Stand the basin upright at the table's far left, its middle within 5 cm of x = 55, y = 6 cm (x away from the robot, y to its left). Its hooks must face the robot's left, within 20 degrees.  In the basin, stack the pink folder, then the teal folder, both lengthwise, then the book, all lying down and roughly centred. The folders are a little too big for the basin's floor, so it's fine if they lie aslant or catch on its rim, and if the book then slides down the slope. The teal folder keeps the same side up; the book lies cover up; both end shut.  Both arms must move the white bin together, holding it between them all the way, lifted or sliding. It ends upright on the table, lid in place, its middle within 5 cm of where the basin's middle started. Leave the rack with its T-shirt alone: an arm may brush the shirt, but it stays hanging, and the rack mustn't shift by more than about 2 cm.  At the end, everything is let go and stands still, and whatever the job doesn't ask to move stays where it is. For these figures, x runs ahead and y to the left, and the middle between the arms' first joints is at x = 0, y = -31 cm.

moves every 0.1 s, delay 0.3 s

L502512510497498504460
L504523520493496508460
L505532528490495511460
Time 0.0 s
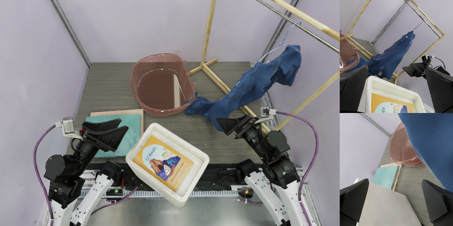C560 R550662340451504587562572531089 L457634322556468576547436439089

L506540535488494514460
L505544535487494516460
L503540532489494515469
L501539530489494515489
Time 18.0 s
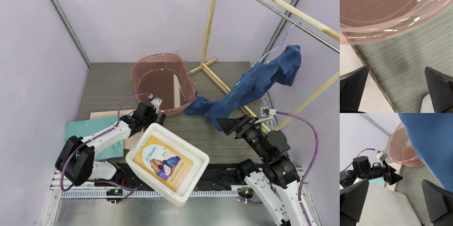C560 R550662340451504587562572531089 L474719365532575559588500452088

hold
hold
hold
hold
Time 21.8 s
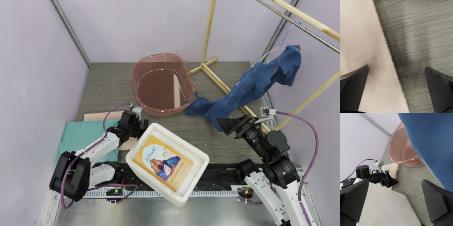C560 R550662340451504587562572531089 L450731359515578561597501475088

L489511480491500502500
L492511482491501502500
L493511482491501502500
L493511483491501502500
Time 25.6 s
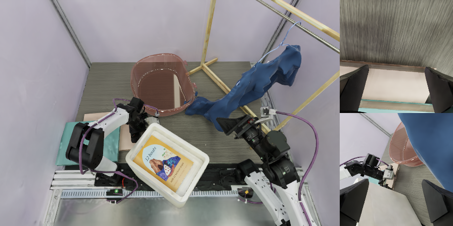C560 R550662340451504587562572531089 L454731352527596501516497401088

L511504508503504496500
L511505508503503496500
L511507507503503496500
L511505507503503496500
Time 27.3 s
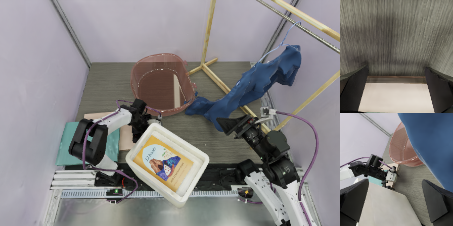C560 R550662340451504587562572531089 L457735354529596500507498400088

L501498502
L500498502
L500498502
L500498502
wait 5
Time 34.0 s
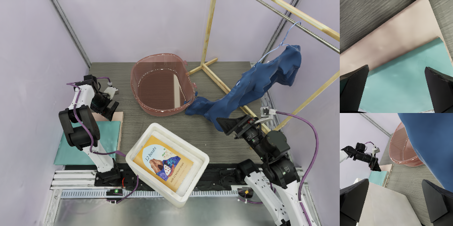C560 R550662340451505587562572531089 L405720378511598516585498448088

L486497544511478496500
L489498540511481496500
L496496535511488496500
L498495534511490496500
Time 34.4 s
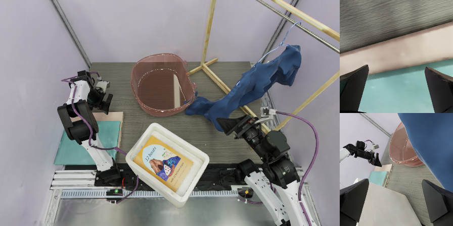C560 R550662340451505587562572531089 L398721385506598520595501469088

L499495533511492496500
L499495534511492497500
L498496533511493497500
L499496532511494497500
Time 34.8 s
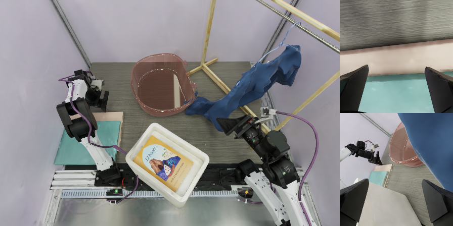C560 R550662340451505587562572531089 L393722388502598521599501486088

L499496532511494497500
L499495533511494497500
L500495532511496497500
L503494530511498497500
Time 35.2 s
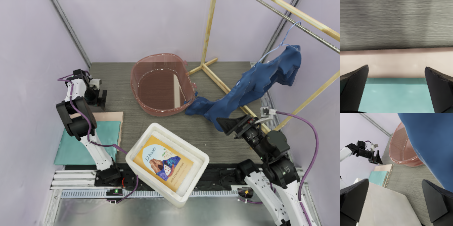C560 R550662340451505587562572531089 L390723390500598521600502494088

L505493528511500497500
L506493528511501497500
L507493528511501497500
L506493528511501497500
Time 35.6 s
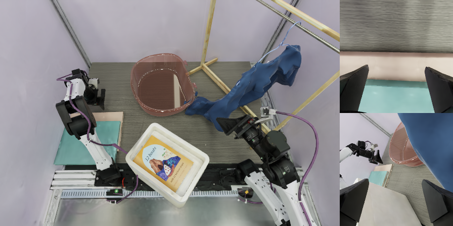C560 R550662340451505587562572531089 L388724391498598521600502499088

L506493525510501497500
L507495519507502497500
L506498511504501497500
L505500505501501498500
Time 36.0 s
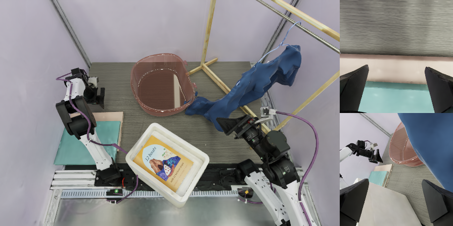C560 R550662340451505587562572531089 L388723394497597525600502501088

L505501501
L503501499
L503500499
L502500498
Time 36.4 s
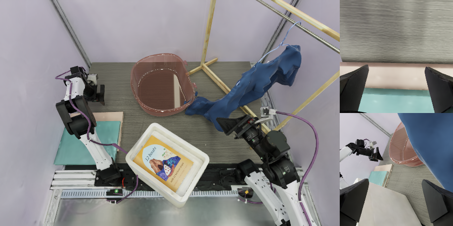C560 R550662340451505587562572531089 L388722398500595531600500501088

L501500498
L500500498
L499500497
L499500497
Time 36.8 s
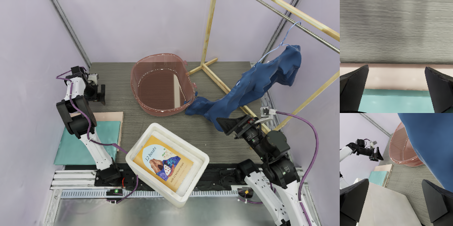C560 R550662340451505587562572531089 L389722398500595531600500500088

L499500498
L499500498
L499500498
L499500498
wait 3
L499513499
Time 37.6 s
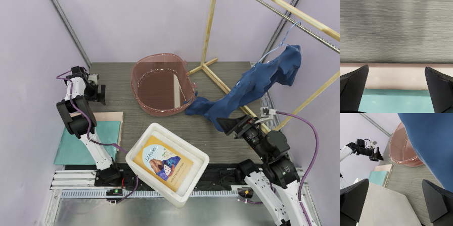C560 R550662340451505587562572531089 L389722398500595530600500500088

L499526499
L499532500
L500534500
L498528503
L498523503
L499517501
L499514498
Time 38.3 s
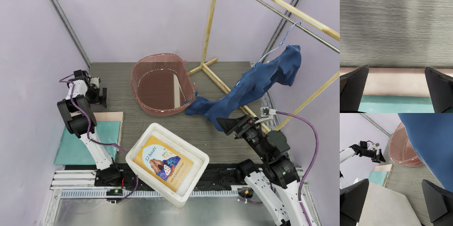C560 R550662340451505587562572531089 L389729397501596529600499500088

L500511493
L501509490
L501506487
L500500488
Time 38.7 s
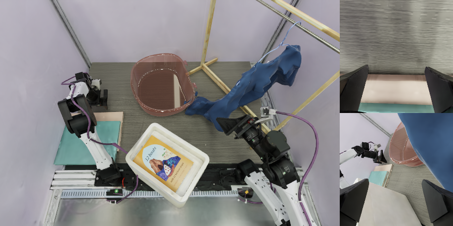C560 R550662340451505587562572531089 L389733397500596529600500500088

L500498486
L502498484
L502498483
L502498479
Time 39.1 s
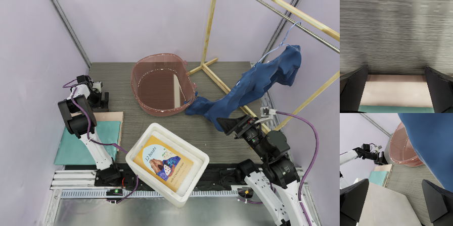C560 R550662340451505587562572531089 L390736394500596529600500500088

L502498474
L502499471
L503499463
L503499459
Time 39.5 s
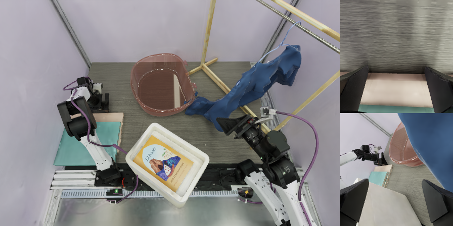C560 R550662340451505587562572531089 L391735392500595531600500500088

L503499463
L503499467
L503500472
L504501472
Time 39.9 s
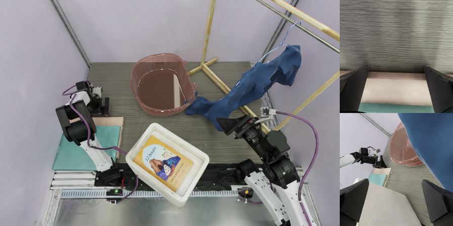C560 R550662340451505587562572531089 L392735384499595531600501500088

L503502475497501498500
L503503475497500498500
L503504476497500498500
L503504474496500498500
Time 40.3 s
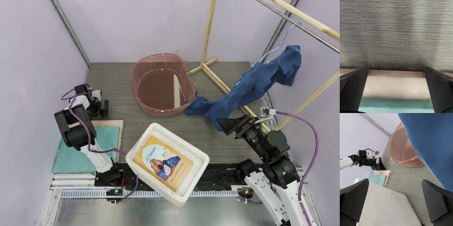C560 R550662340451505587562572531089 L393734380499594533600501499088

L503504473496500498500
L504504473495500498500
L504505472495500498500
L504505475495499498500
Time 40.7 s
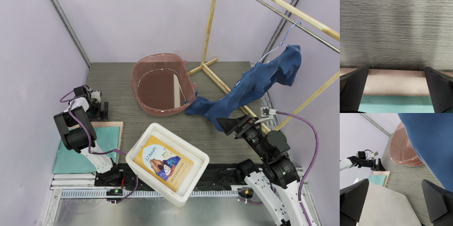C560 R550662340451505587562572531089 L393733378499594534600501499088

L504505477495499498500
L503505479495499498500
L503506480495499498500
L503505480495499498500
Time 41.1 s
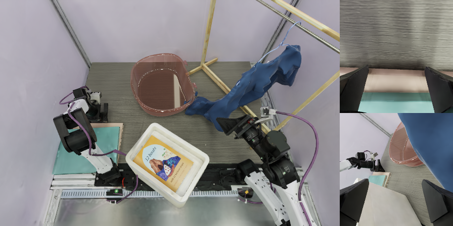C560 R550662340451505587562572531089 L393733375499594535600501499088

L503506481495499498500
L503505483495499498500
L503505487495500498500
L503504490496500498500
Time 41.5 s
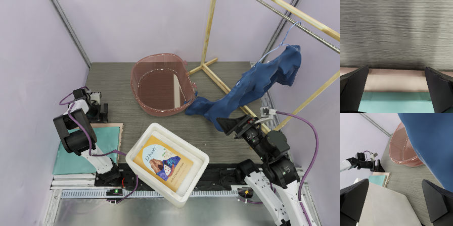C560 R550662340451505587562572531089 L393733375499594535600502499088

L502502494497500499500
L501502497
L501501498
L501501498
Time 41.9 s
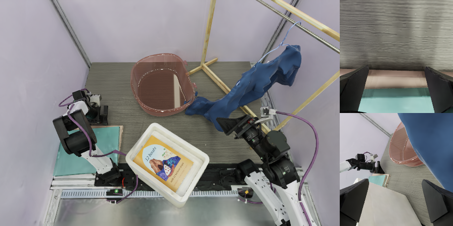C560 R550662340451505587562572531089 L394734372500595533600500498088

L501501498
L501501498
L501501498
L501501498
L501501498
L501501498
L501501498
L501501498
L501501498
L501501498
L501501498
L500486504499500499461
L500470510499500499461
L506454518501499499472
L513443526504498499500
L524442544511497499500
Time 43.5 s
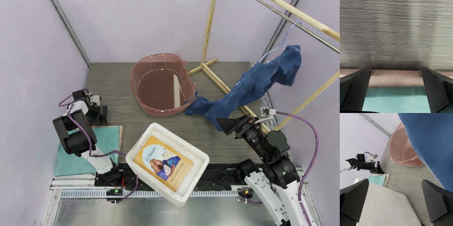C560 R550662340451505587562572531089 L394733371501595531600499499065

L534441557515496499500
L526456552516496500500
L523463550516495499500
L520468549516494498500
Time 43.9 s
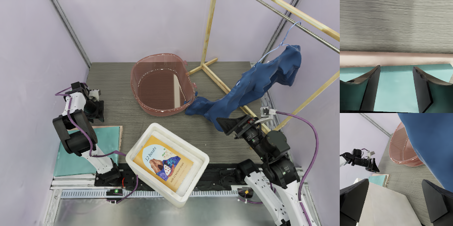C560 R550662340451505587562572531089 L399721372503597523600496502049

L523465556517494498500
L519470554517497499500
L526465557518496498500
L531459559518495497500
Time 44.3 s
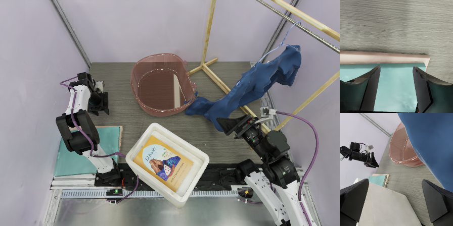C560 R550662340451505587562572531089 L407712378504597525600494507049

L526462556518495498500
L533458559520495497500
L537457557520493496500
L540462562519492496500
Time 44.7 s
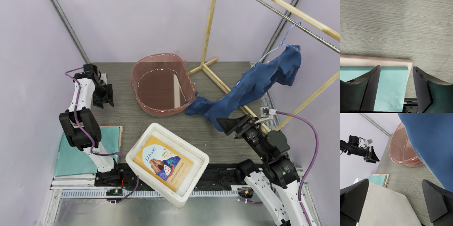C560 R550662340451505587562572531089 L413707385504596527599493510049

L542468566520492496500
L538478561518492496500
L525483550516493497500
L521486548516494497500
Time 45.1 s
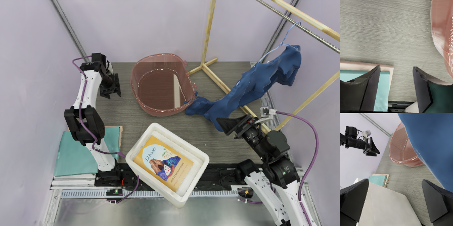C560 R550662340451505587562572531089 L425697396504594535598490515049

L518487546516495498500
L519487548517496498500
L520488547517498498500
L519487545517499498500
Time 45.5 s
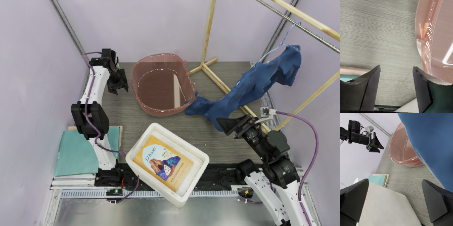C560 R550662340451505587562572531089 L432698402503593535597489522049

L516485545518499498500
L515483545518499498500
L515483544518500498500
L515483545518500497500
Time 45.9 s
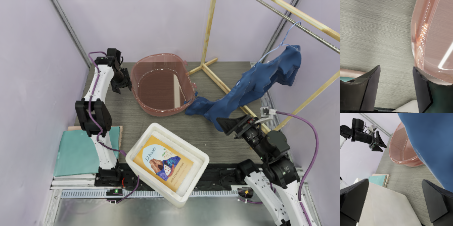C560 R550662340451505587562572531089 L435700405501594534596489525049

L516484543518500497500
L514483541518501497500
L512481539518501498500
L511480538518502498500
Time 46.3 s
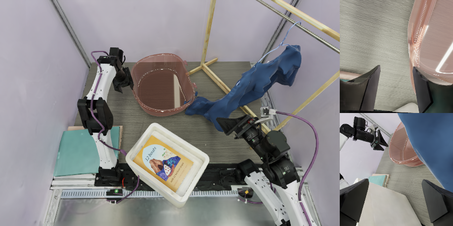C560 R550662340451505587562572531089 L436701407500594534596490527049

L510479538519502498500
L511480538518502498500
L511480537518502498500
L510481536518502498500
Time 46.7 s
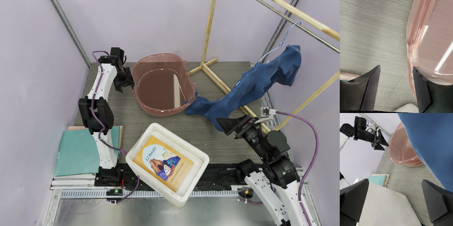C560 R550662340451505587562572531089 L437702408500594534595490528049

L507485532515501498500
L504489525512500498500
L502491520510500498500
L502494516507500499500
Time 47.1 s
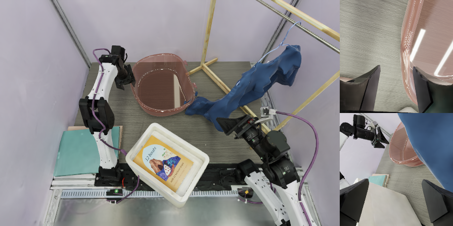C560 R550662340451505587562572531089 L439700412501592540596487526049

L501497510505500499500
L501498506
L501500503
hold
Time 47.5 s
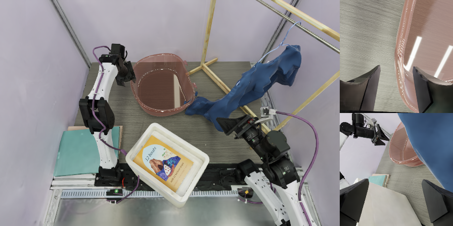C560 R550662340451505587562572531089 L440698416502588547596485525049

L500501498
L499502497
L499502497
L500502497
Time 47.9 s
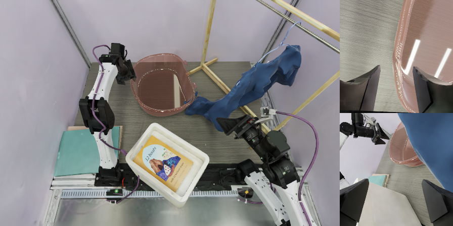C560 R550662340451505587562572531089 L440697418502587550595484525049

L499502497
L499502497
L499502497
L499502497
L499502497
L500501498
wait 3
L503512500
L506523501
L508529502
L510521507503500500500
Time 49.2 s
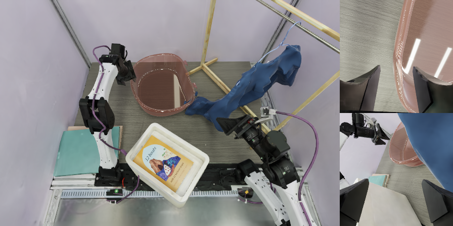C560 R550662340451505587562572531089 L440698417502587549595484525049

L511511512506501499500
L509507513507501499500
L507507511506500500500
L506506509505500500500
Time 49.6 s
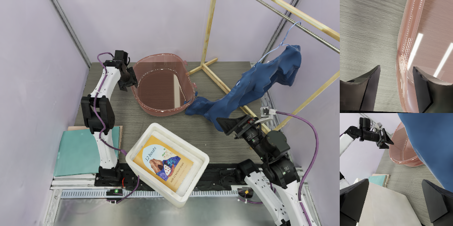C560 R550662340451505587562572531089 L441708415502590544595485526049

L507504509505500500500
L506504508505500500500
L505505507504500500500
L505505507504500500500
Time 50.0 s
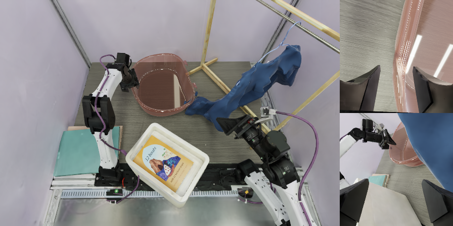C560 R550662340451505587562572531089 L442712416502589545595485526049

L505501507504500500500
L504499507504500500500
L504497506504501501500
L503497506503501501500
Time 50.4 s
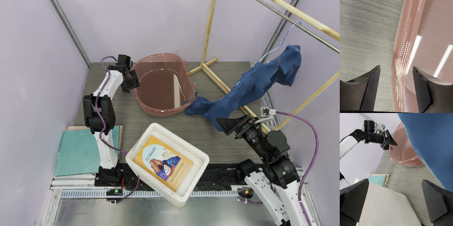C560 R550662340451505587562572531089 L443715416503589546595484526049

L503497505
L503497505
L503497505
L502497504
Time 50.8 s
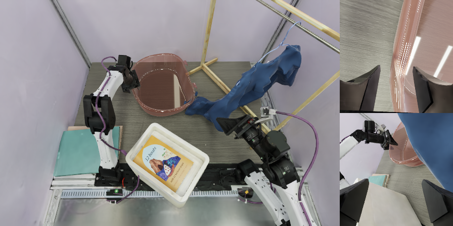C560 R550662340451505587562572531089 L443715417503588547595484526049

L500498503
L498498502
L498498501
L498498501
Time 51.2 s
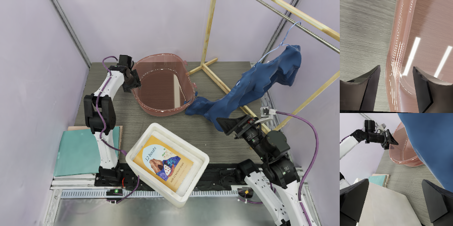C560 R550662340451505587562572531089 L444715418503588548596483524049

L499499501
hold
hold
hold
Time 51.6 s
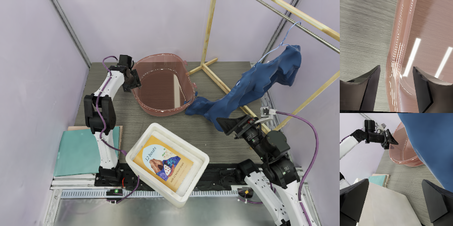C560 R550662340451505587562572531089 L444715418502588548596484525049

L499499500500500500460
L499499500500500500460
L500499501500500500461
L501498501500500499483
L501498501500500499483
L501498501501500499483
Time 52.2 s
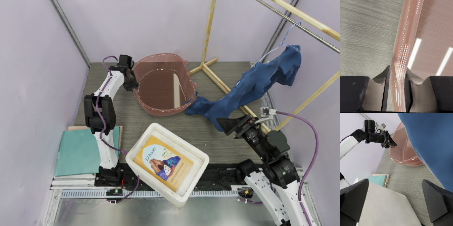C560 R550662340451505587562572531089 L444715418502588548596484525017

hold
hold
hold
hold
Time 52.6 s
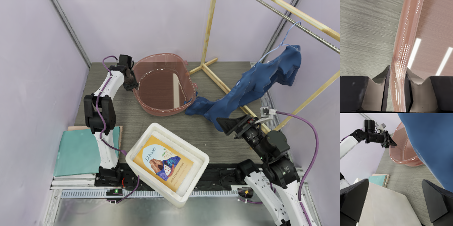C560 R550662340451505587562572531089 L444714418502588548596485525018

L490499491501492499490
L479499482501484500490
L472499473501476500490
L467498467500471500490
L466497468500469500490
L465497470500467500490
L467497472501467501490
L468497472501466501490
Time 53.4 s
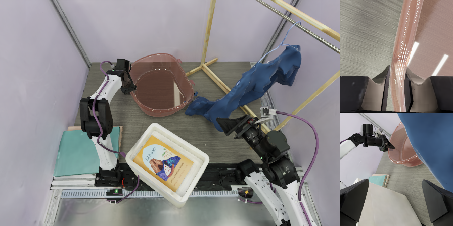C560 R550662340451505587562572531089 L439715411495588548590484540018

L470497473501466502490
L471497474501465502490
L473497476501465502490
L474496476501465503490
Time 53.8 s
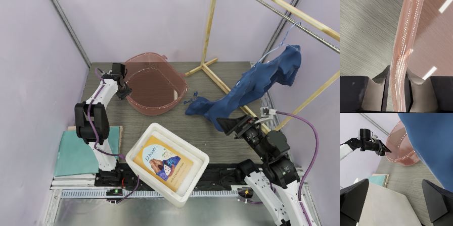C560 R550662340451505587562572531089 L433715405485588545579484559018

L475496477500464503490
L475497478500465503490
L479496482500472503490
L479496484500472504490
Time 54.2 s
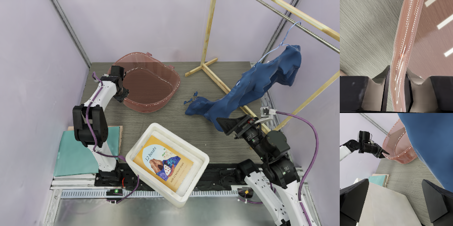C560 R550662340451505587562572531089 L428715399472588538557483580018

L480496485499471504490
L479496487499468504490
L479496491499466505490
L479499496499466505490
